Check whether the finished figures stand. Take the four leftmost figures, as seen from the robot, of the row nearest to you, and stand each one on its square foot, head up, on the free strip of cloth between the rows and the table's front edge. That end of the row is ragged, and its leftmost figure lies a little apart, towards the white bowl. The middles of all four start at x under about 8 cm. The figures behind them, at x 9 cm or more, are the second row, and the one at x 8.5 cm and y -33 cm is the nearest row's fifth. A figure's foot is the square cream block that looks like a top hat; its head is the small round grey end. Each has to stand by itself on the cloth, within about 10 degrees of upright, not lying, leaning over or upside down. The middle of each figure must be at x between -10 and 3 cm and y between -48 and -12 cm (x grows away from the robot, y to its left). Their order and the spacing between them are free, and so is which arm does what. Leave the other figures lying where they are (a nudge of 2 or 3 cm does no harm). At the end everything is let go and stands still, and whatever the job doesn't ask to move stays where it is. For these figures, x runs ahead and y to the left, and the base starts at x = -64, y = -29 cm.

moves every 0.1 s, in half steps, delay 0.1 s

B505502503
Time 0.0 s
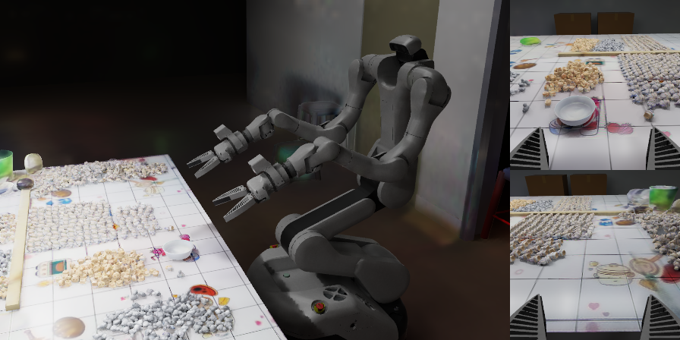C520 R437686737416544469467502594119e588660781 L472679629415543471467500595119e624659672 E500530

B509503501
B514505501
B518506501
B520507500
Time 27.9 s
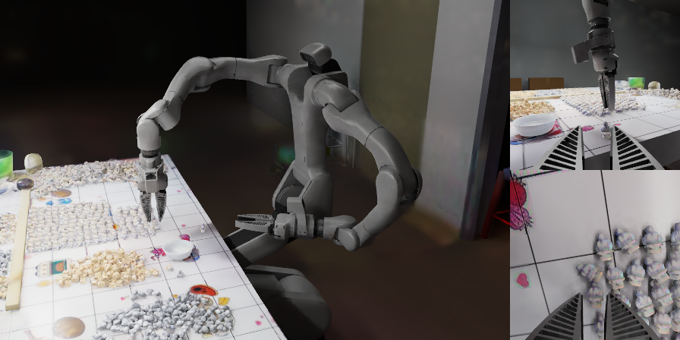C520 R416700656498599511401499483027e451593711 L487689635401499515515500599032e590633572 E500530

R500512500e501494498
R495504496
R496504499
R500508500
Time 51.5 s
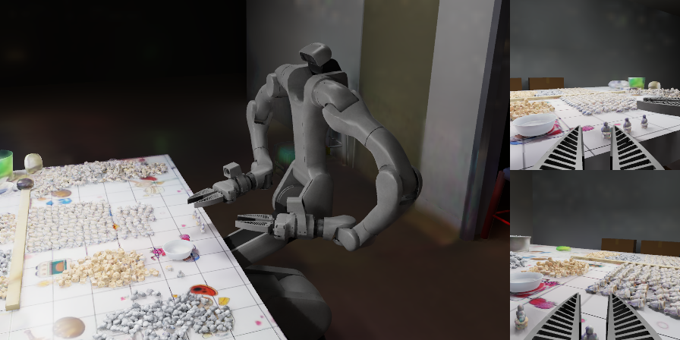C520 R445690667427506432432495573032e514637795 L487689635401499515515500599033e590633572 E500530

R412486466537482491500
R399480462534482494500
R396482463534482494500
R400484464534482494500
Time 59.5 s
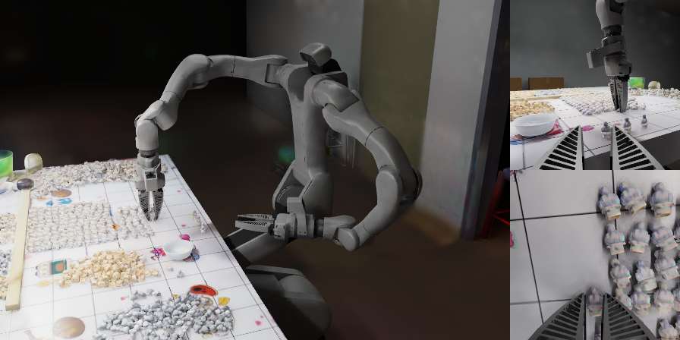C520 R411703668497599510403499475020e448591723 L487689635401499515515500599033e590633572 E500530

R498466499
R500456500
R500452500
R498454499
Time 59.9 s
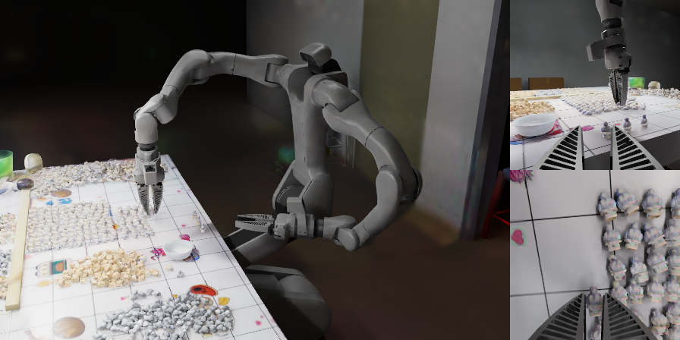C520 R411697668497599510403499474020e448587723 L487689635401499515515500599033e590633572 E500530

R498472499
R499490502
hold
hold
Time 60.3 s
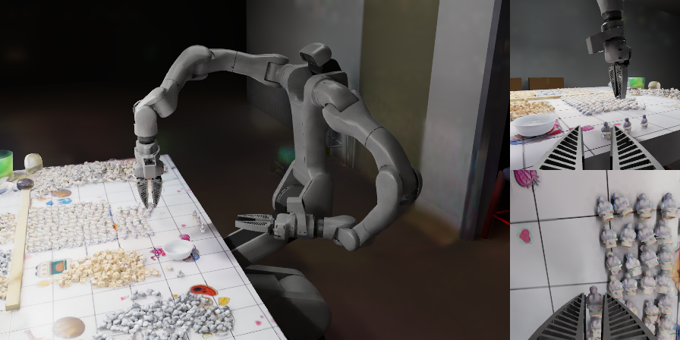C520 R411692668497599510403499474020e448584724 L487689635401499515515500599033e590633572 E500530

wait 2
R501500492493510502500
R501498485484518505500
R502502482475524506500
R503506484470530509500
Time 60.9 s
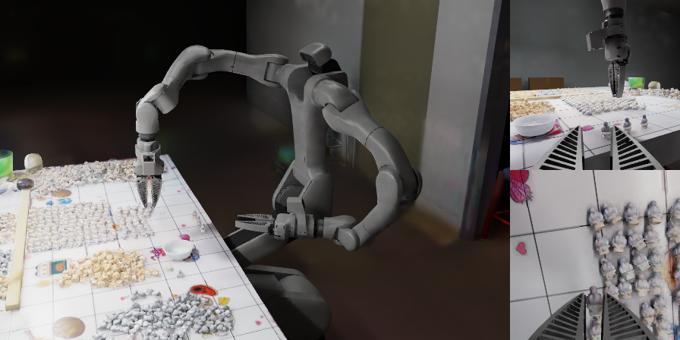C520 R410690664494600501402494483020e447586729 L487689635401499515515500599033e590633572 E500530

R504510493471530509500
R511516506474526508500e506550576
R514520509476522509500e514544578
R506508502473520512500
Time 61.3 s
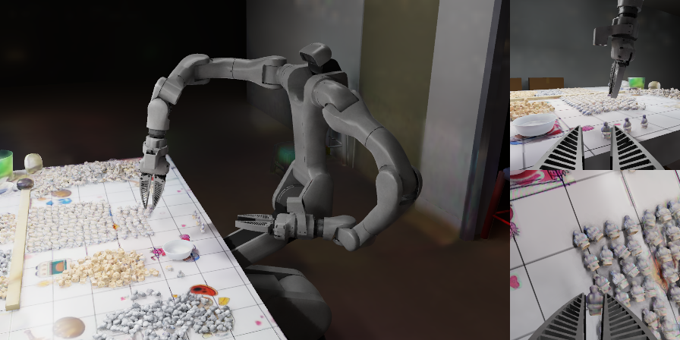C520 R411690660484597482401485504020e448596743 L487689635401499515515500599033e590633572 E500530

R511510504473520512500
R516516508471520509500
R520516511466520512500e551536610
R521514513461522516500e568534622
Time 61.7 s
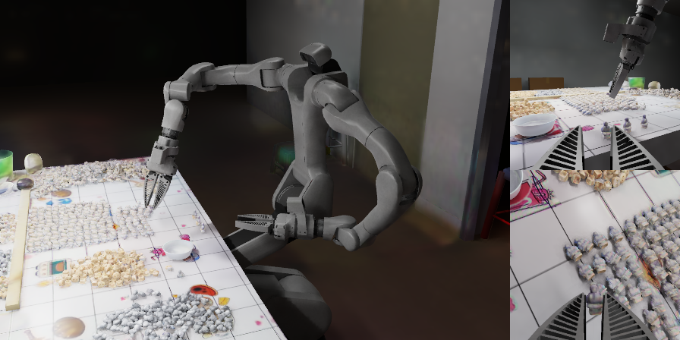C520 R412691659471589466405478521020e454606760 L487689635401499515515500599033e590633572 E500530

R520506515460524518500
R525512521461522516500
R530514523463520515500
R533514526464520513500
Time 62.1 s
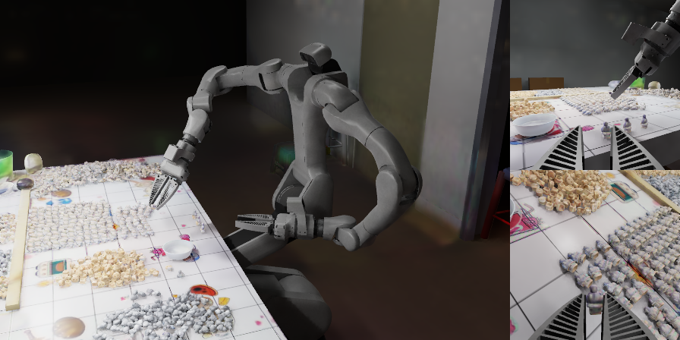C520 R416690660451569446414473544020e472613783 L487689635401499515515500599033e590633572 E500530

R535514527464518513500
R539514528464518513500
R546516532465518511500
R550514534465518511500
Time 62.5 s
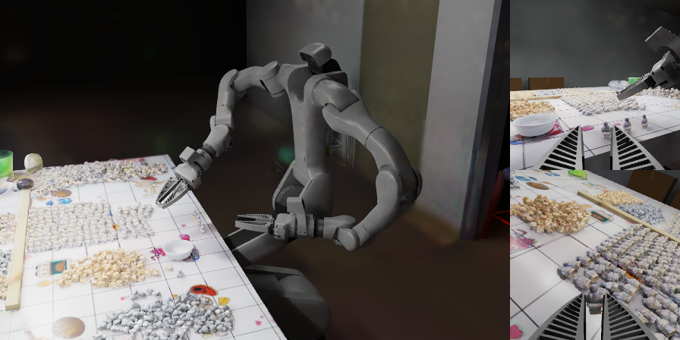C520 R420690664438549438422476558020e488616794 L487689635401499515515500599033e590633572 E500530

R555514542464518513500
R563516545464518513500
R573520548463520511500
R578518550462520512500
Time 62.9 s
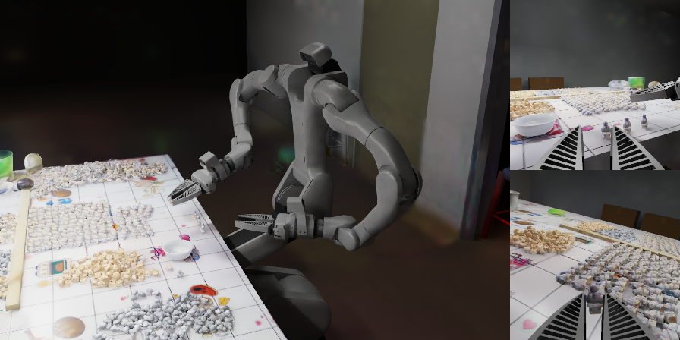C520 R428689672425524438434484573020e499622797 L487689635401499515515500599033e590633572 E500530

R579526548462518512500
R574536542465516511500e642610479
R569564540473516506500e648604468
R562584536479514499500e629594455
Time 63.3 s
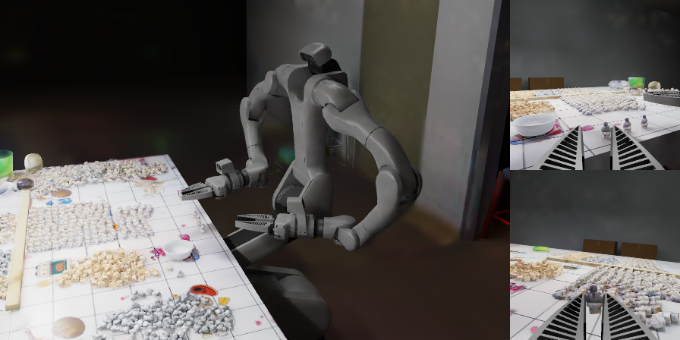C520 R435688678417499444444494582020e511637794 L487689635401499515515500599033e590633572 E500530

R551580519490508492500e586556464
R527544503
R511520498
R505510497
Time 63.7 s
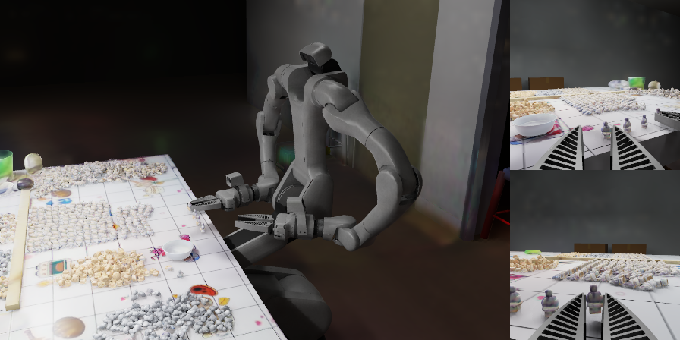C520 R442700682414497448448501586020e527648788 L487689635401499515515500599033e590633572 E500530

R505504497e528508493
R505500497e527506496
R515508501
R509504499
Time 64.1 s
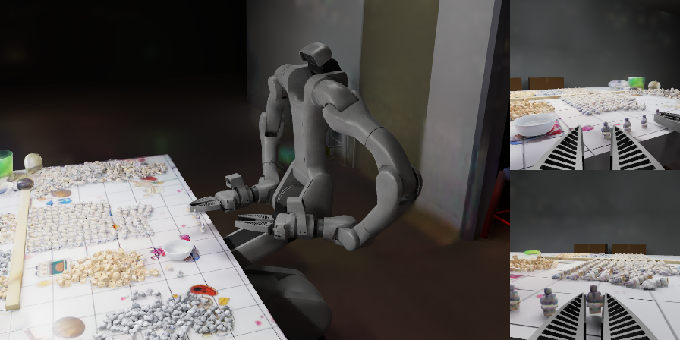C520 R441701681414497448448501586020e529649787 L487689635401499515515500599033e590633572 E500530

R506500500
R506500500
hold
hold
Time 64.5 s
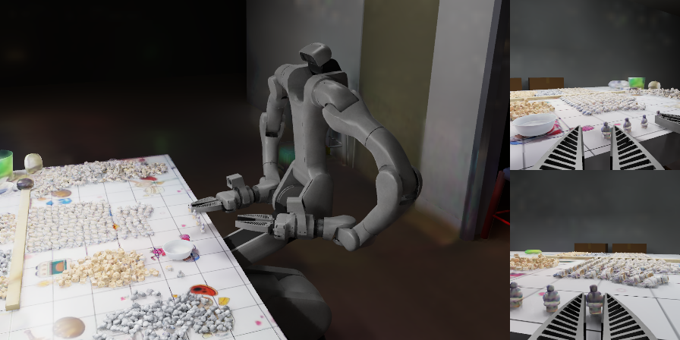C520 R442701681415497448448501585020e530649787 L487689635401499515515500599033e590633572 E500530

hold
hold
R500500500499500502514
R500500500499500502514
R498500499500500500509
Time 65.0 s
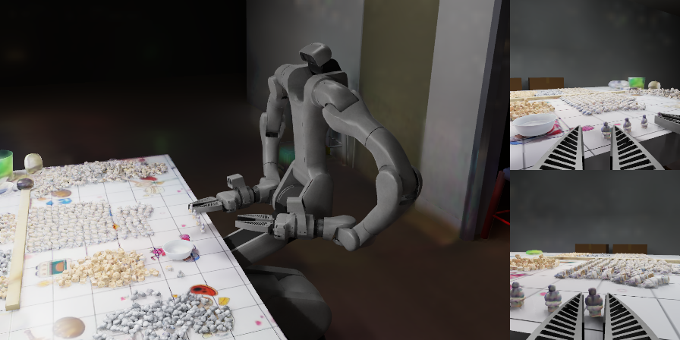C520 R443701681415496448448501585028e530649787 L487689635401499515515500599033e590633572 E500530

hold
hold
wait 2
R522490516
R545480530
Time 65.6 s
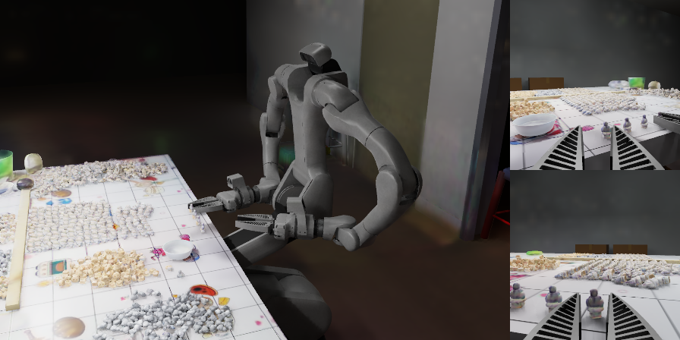C520 R443700682415496448448501585032e530649788 L487689635401499515515500599033e590633572 E500530

R572466543
R586454552e560440548
R574464542e563448538
R568486529503500492500
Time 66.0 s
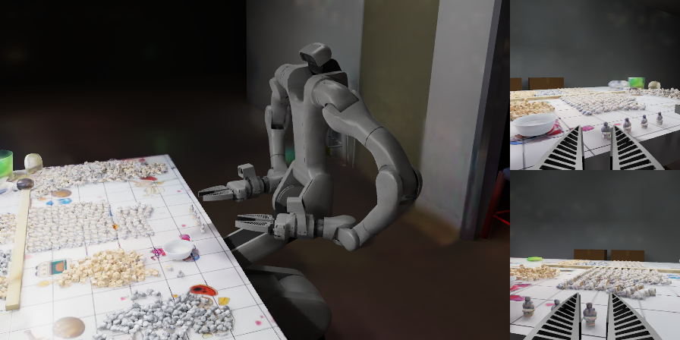C520 R456691691415495448448500586032e537641795 L487689635401499515515500599033e590633572 E500530

R537494515
R515500505
hold
hold
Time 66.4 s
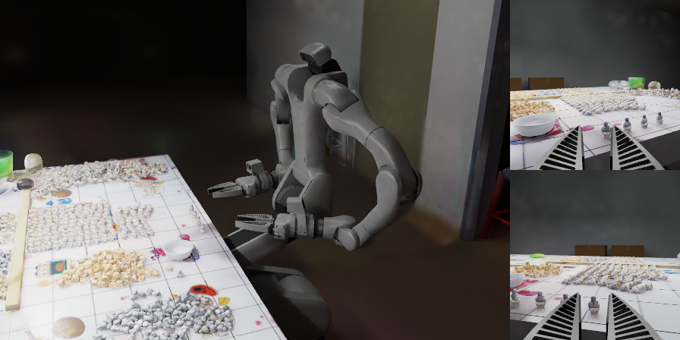C520 R460690692414497448448501586032e541637797 L487689635401499515515500599033e590633572 E500530

hold
hold
hold
hold
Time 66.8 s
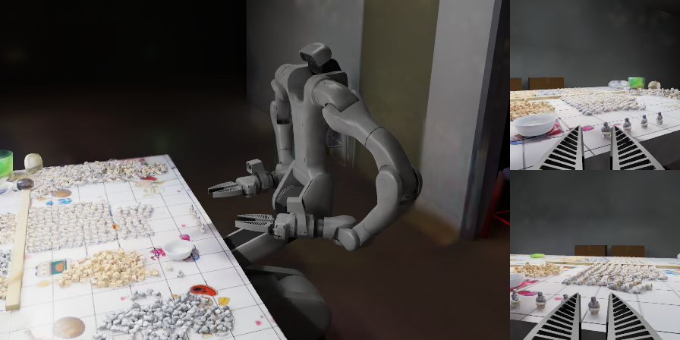C520 R461690693414497448448501586032e541637797 L487689635401499515515500599033e590633572 E500530

hold
hold
hold
hold
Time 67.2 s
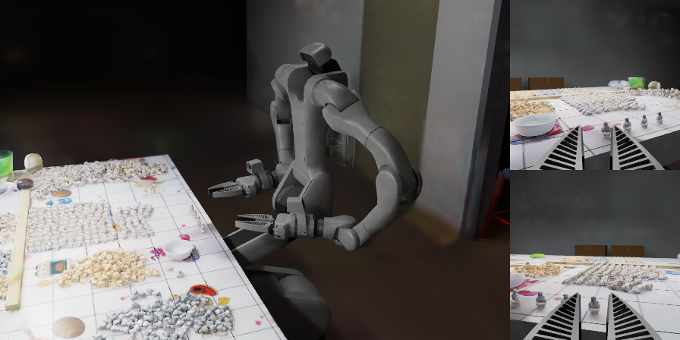C520 R461690692414497448448501586032e541637797 L487689635401499515515500599033e590633572 E500530

hold
hold
hold
hold
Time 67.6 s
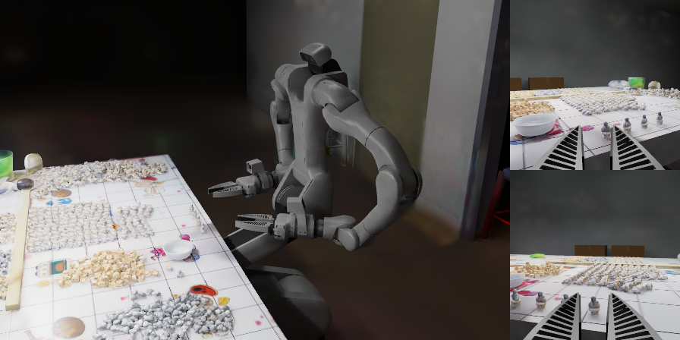C520 R461690692414497448448501586032e541637797 L487689635401499515515500599033e590633572 E500530

done
